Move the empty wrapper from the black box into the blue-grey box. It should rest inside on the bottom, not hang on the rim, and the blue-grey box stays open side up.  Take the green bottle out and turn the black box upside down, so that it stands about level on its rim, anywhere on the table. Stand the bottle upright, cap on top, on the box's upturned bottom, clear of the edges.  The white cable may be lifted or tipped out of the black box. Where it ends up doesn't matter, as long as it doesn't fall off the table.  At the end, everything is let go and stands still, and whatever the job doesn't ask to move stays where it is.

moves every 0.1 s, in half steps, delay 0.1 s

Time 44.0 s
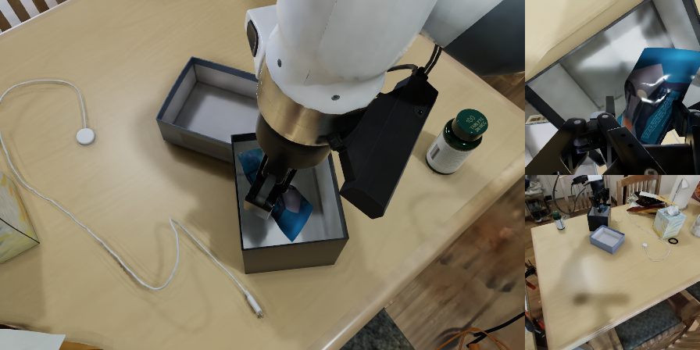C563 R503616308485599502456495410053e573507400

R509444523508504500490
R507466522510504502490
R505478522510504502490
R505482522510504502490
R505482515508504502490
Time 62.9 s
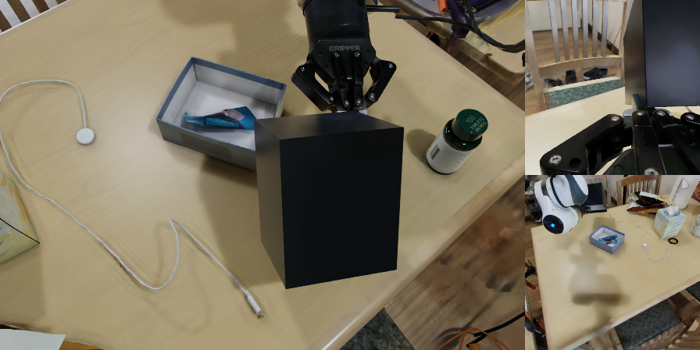C563 R529609320512532406402488484003e552487432

R560542506488506481497
R547540503491504486497
R535538500493504488497
R531536499492502490497
R527532500494502492497
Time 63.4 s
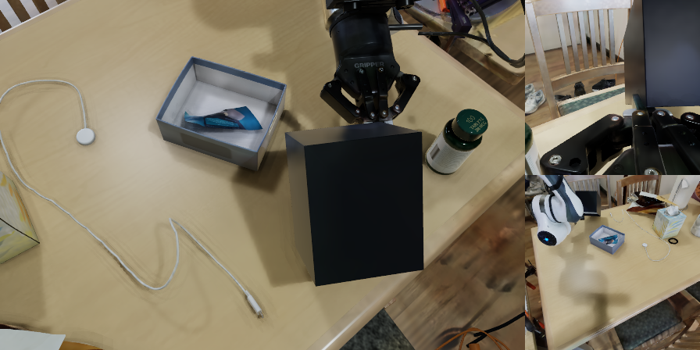C563 R537616321512525404401497487003e547491428

R521532499495502495497
R515530499
R511526498
R509526498
R505526497497500497497
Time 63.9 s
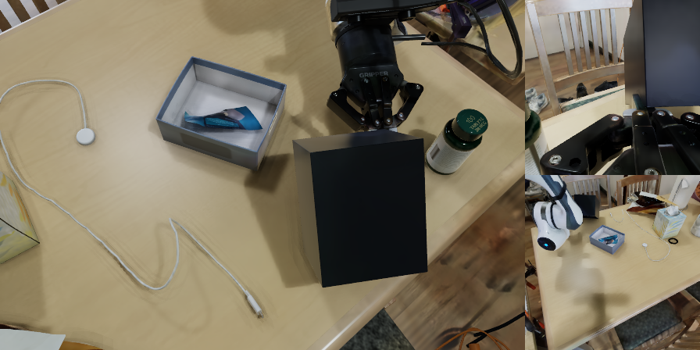C563 R540621322512523403401499488003e544495426

R505526495
R506524493
R506518493
R506516493
R507514496
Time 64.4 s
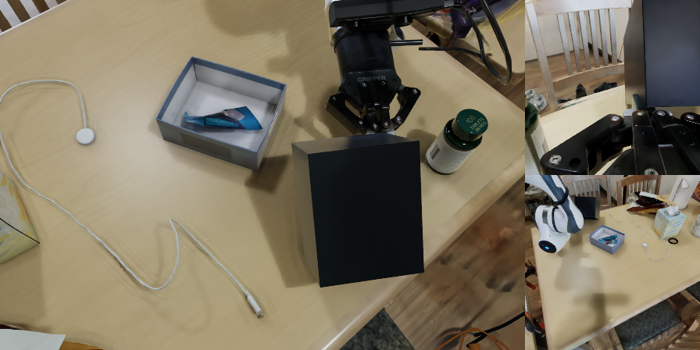C563 R540623322511522403401500488003e542497425

R507514496
R507514496
R507514496
R507512497
R506510499
R504508501
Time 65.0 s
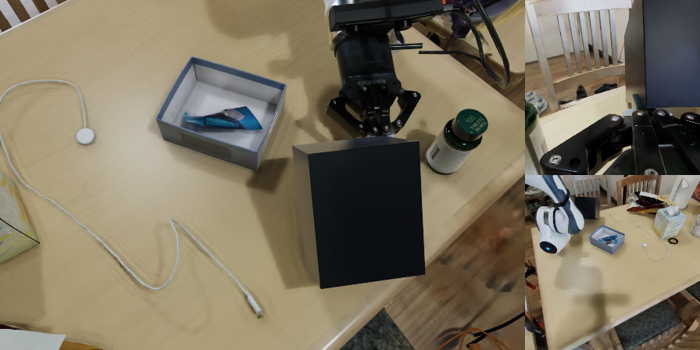C563 R540624321512521403401500488003e541498424

R504504501
hold
hold
R501500502500500500527
R501500502500500500527
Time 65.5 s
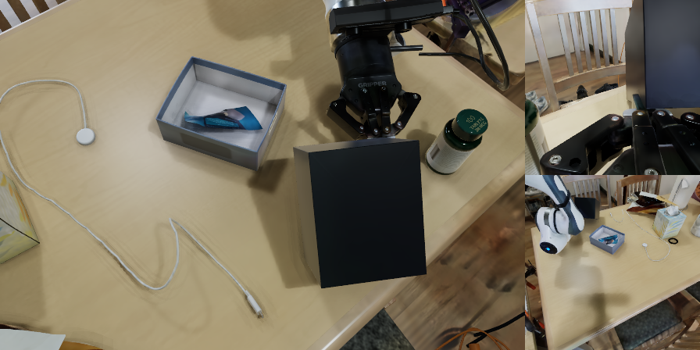C563 R540625321512521403401500488003e541499423

R501500502500500500527
R501500502500500500523
R498496501500500502515
R496494501500500502507
R496492499
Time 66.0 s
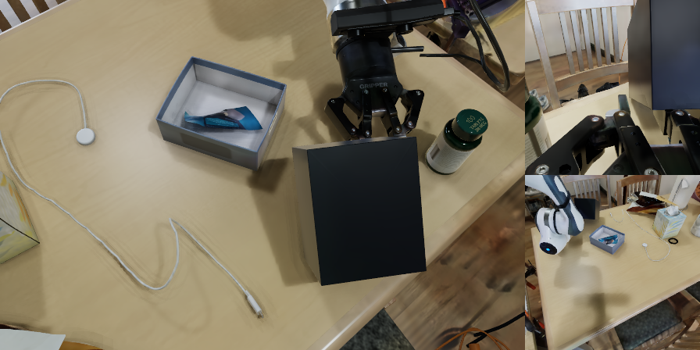C563 R541626321512521403401501488029e541499423

R496492499
R496492499
R498494500
R498494501
R500494502
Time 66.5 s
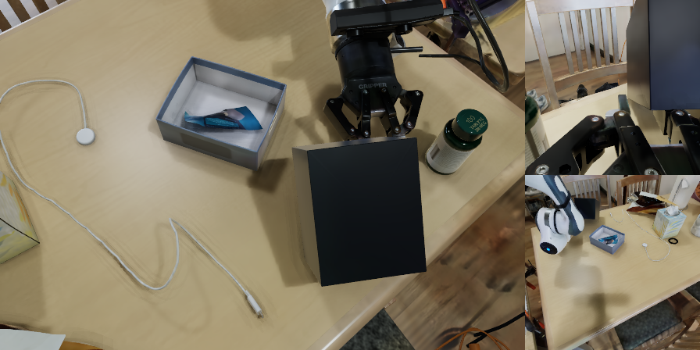C563 R541625321512521403401500488029e541499423

R500494502
R499506514508500500500
R498516526518500502500
R498530536526500502500
R499534541529500501500
R501534541533500502500
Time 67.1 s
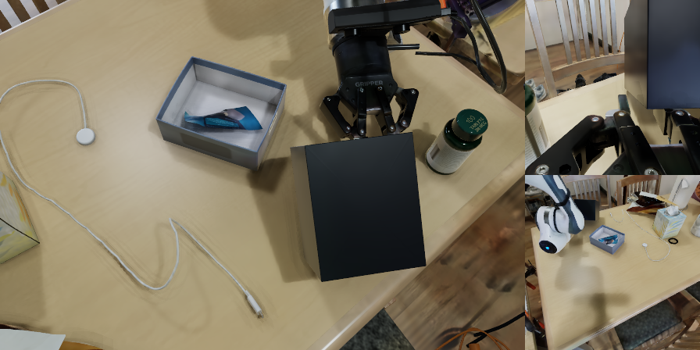C563 R540627323512526404401499488029e541498424

R503534540535500500500
R505532538537500500500
R506528536537502500500
R505526532537502500500
R501524529537502500500
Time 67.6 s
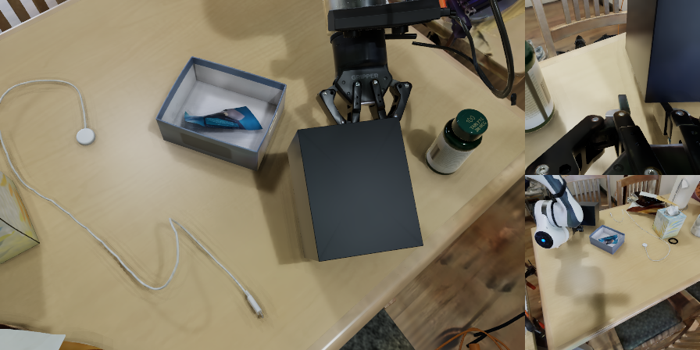C563 R539635330511547413401498487029e546495424

R500518527535504500500
R498514524533504502500
R498508526531502501500
R499504531529502501500
R499486539531502501500
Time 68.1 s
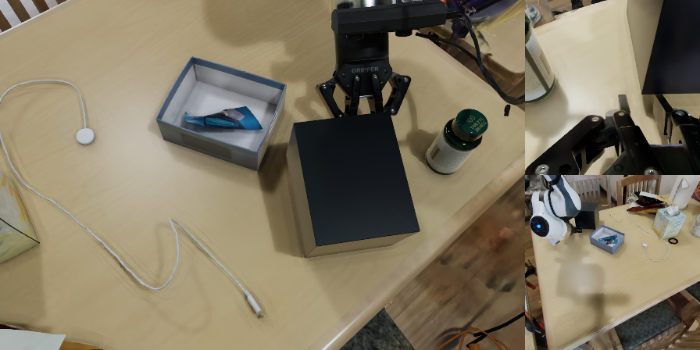C563 R538638335509563423401499487029e550492424

R499468549533502502500
R501468537525502500500
R507474522515502499500
R511486515507502497500
R515500516505500497500
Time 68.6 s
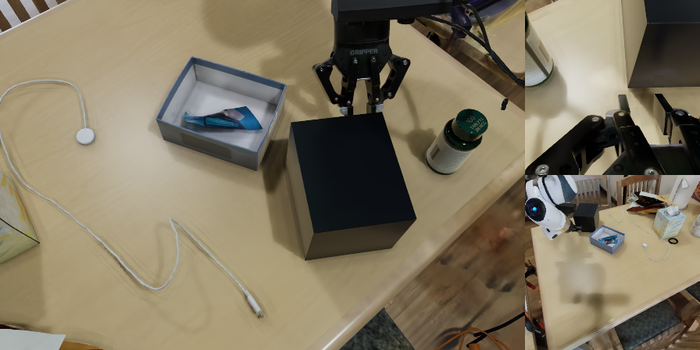C563 R536634341507574433401498488029e556488428

R513506513505500495500
R514506511505500497500
R511504507
R507502504
hold
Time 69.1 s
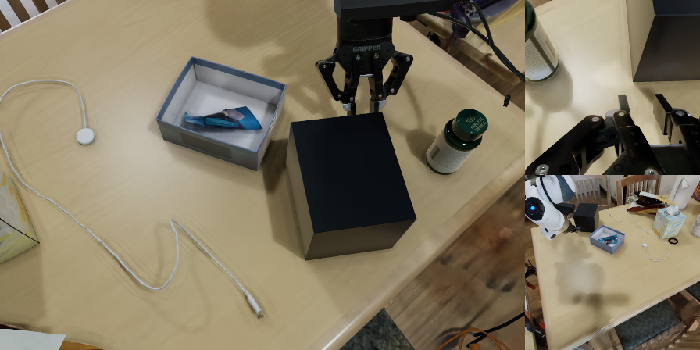C563 R538634343508575435401500488029e557487428

hold
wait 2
R500472502507488506500
R499448506514474511500
R499422506521464515500
R498406508522462520500
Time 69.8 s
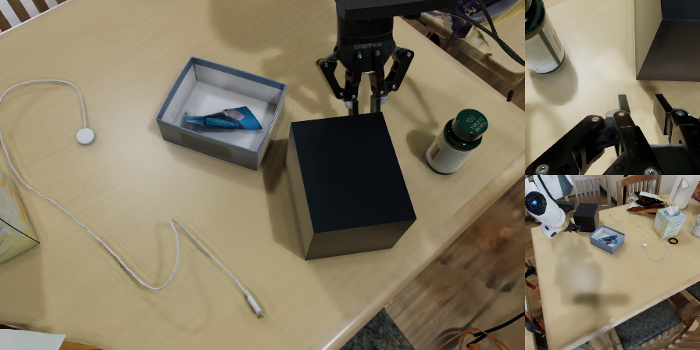C563 R538632343511579440402498479029e559486430

R505404514522460520500
R512410519524458520500
R522422520524458520506
R535434517527458517506
R549448510527456515511
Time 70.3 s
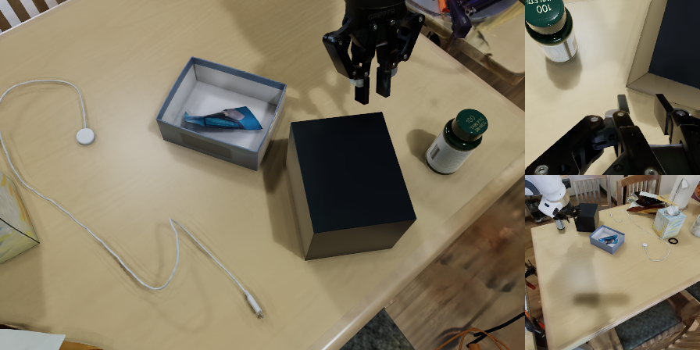C563 R537617342512588453411489456031e569479439

R552460504528458513506
R559470495528458513514
R560478488530458513509
R563480476530456513517
R563482470530456513509
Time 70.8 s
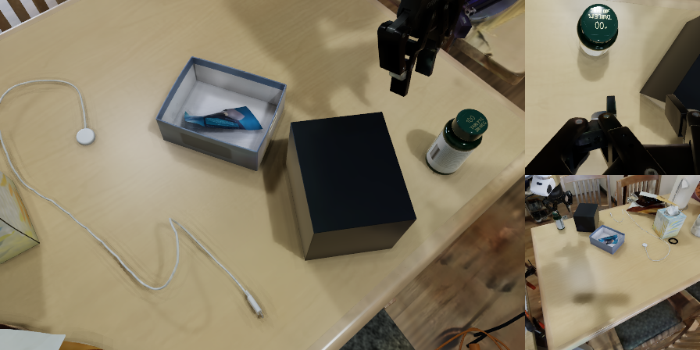C563 R548607340509596474430487430051e577477445

R543490475521470507508
R539494474521472505509
R534500477522474503508
R532502477522474503508
R526506477518480500500
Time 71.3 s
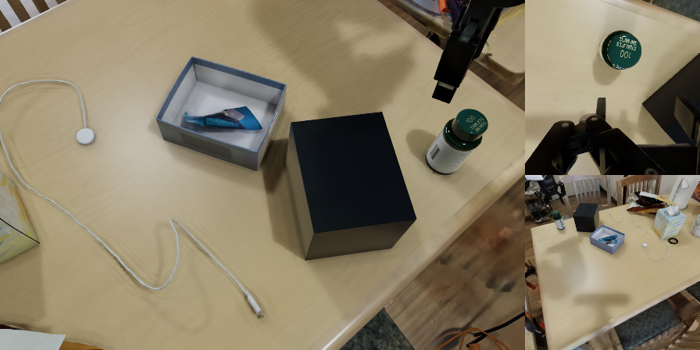C563 R557603337503599486447490416068e578477444

R522508478516482500509
R519510482516484500509
R516510483516486500507
R516508483515486499500
R516508485515488497500
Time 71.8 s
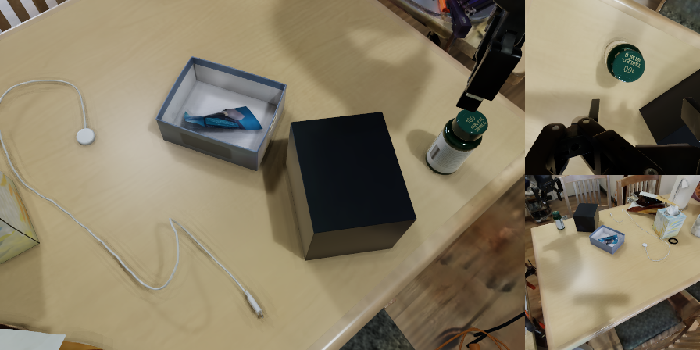C563 R562602334500600492456493410077e577478441

R514508485515488497500
R514508485515488499500
R509510488513490499500
R506512491511492496500
R501514494510496494500
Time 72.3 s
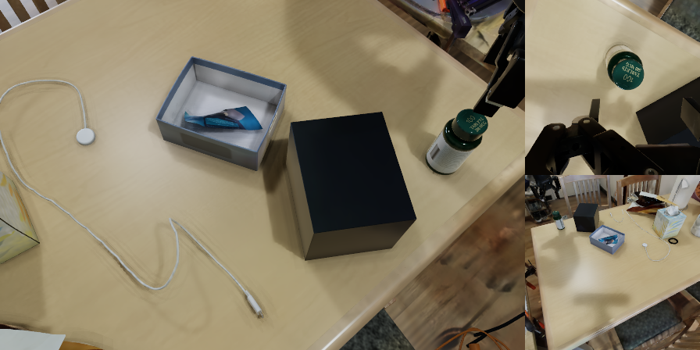C563 R565600332498600496462495408077e577478439

R499514496510498494500
R497514497510498494500
R497514497510498494500
R497512495507498496500
R497510495505496497500
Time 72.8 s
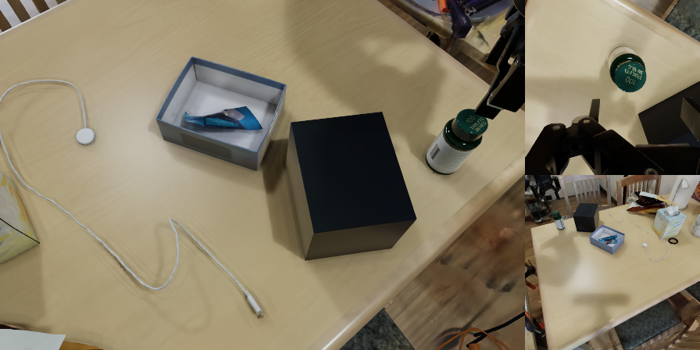C563 R565601332499600499462498408077e576479438

R497506497
R496502499
hold
R499496504
R499496504
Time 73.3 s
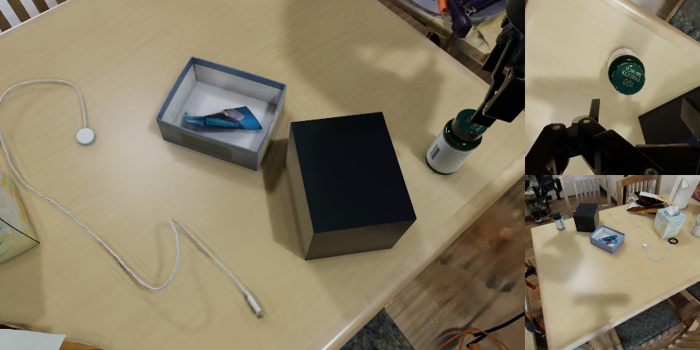C563 R565603331500600500463500407077e574480435

R501496504
R501496504
R501496504
R501496504
R501496504
R501496504
R501498504
R501500506
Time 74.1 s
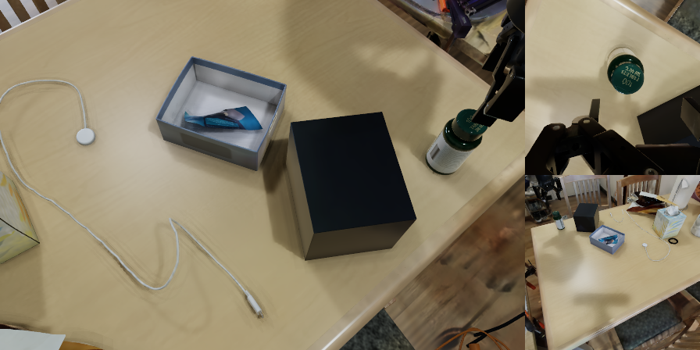C563 R565602331500600500464500407077e574480436

R501502506
R501502504
hold
hold
hold
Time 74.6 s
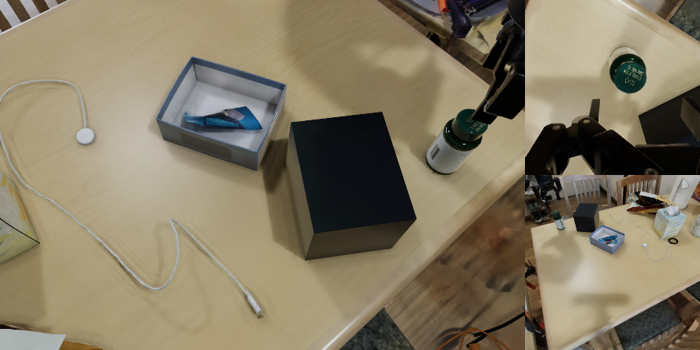C563 R565602332500600500464500407077e575480436

hold
R506520499
R515540499
R517558498
R516566492
R512558484
R507552481497504497500
R503546480495504497500
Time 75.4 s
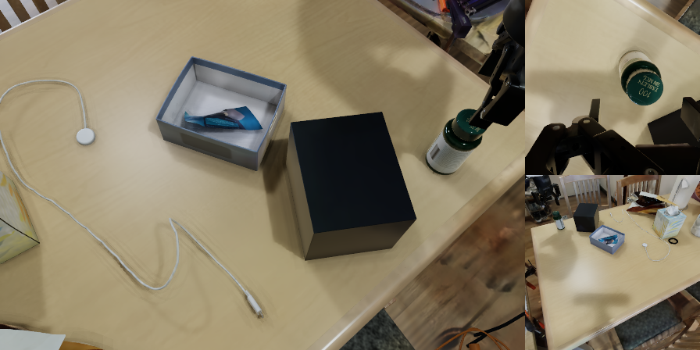C563 R567609334499600502465502406077e574480434

R501542480494504499500
R503536480494504499500
R505532481496504499500
R505532481496504499500
R505532481496504499500
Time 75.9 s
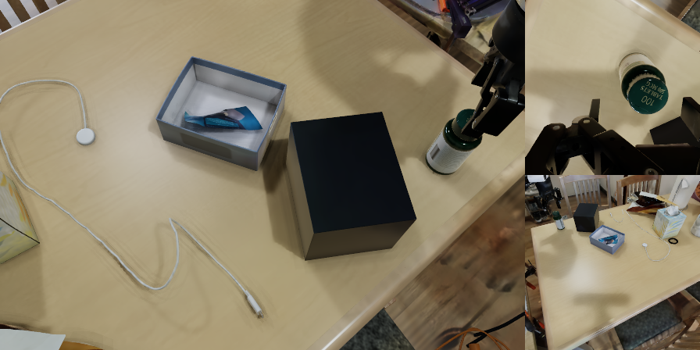C563 R567614334499600502465502406077e572482431

R503534480494504499500
R503534480495504497500
R503528480495504497500
R502522482
R504518482
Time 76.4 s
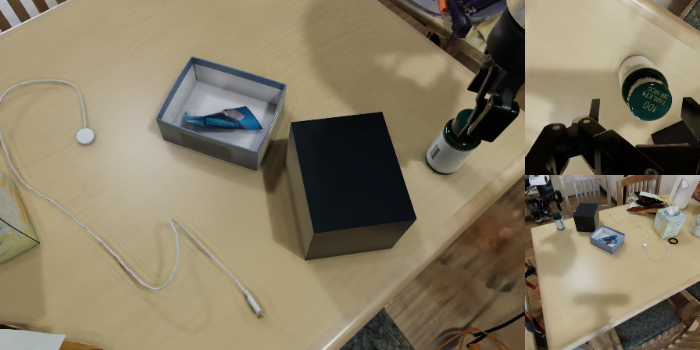C563 R567617334499600502464502407077e571483430

R504516482
R504514482496502499460
R504514482496502499460
R504514484496502499460
R501510488498502500460
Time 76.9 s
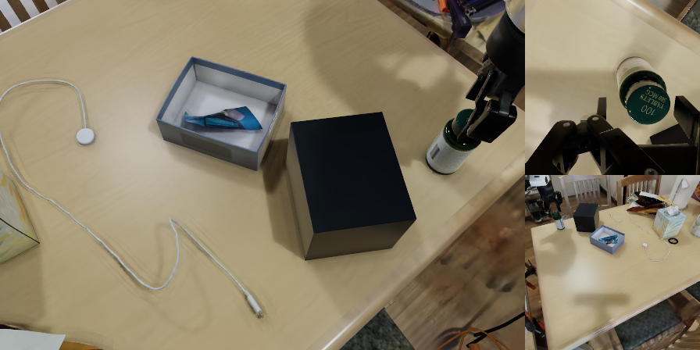C563 R567617333499600501464501407066e571483429

R500506492498502500460
R499500494500502500460
R499498496500500500460
R501498496500500500460
R500498498500500500460
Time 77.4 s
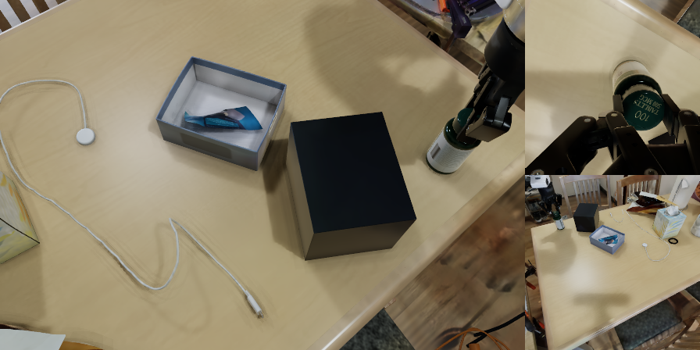C563 R568619332500600500463500407040e570484428

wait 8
R492474498
R487448495
R481424495
R477404501
R478396505
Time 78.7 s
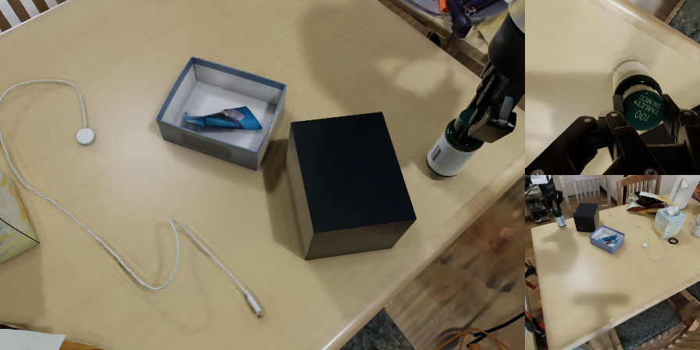C563 R566616329499600499462498407040e570483428

R480394508
R481396510503496497490
R481400510503496495490
R474406506503496495490
R467412502503496495490
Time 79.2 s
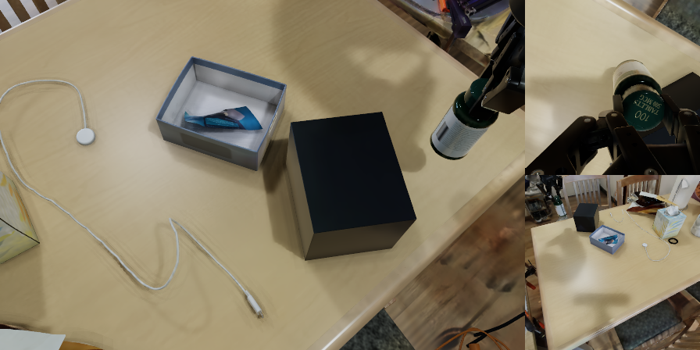C563 R561597327498600498462498407040e574480435

R452430495503498495490
R441448488504498493490
R432470484504496493490
R427488477504496493490
R427502470504496491490
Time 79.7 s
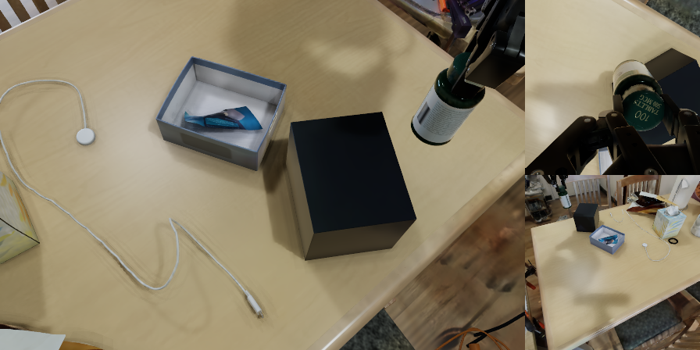C563 R551586325496600498461497408040e574479437

R424510466504496493490
R446510475504494493490
R450508476505494495490
R456506479505494495490
R455502481505494497490
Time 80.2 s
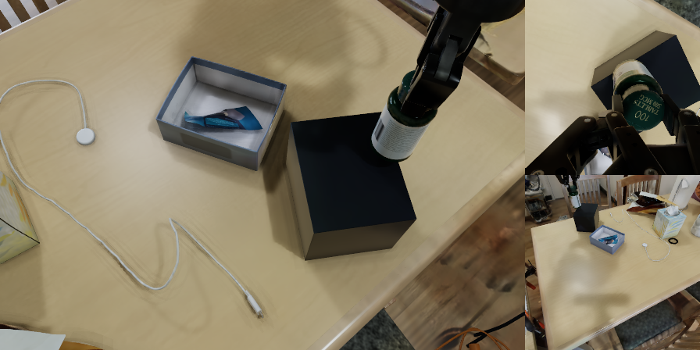C563 R538586319498600498461498408040e568483431

R466500486503494497490
R469500491503494497490
R473500492503494497490
R475500494505494497490
R477500494505494497490
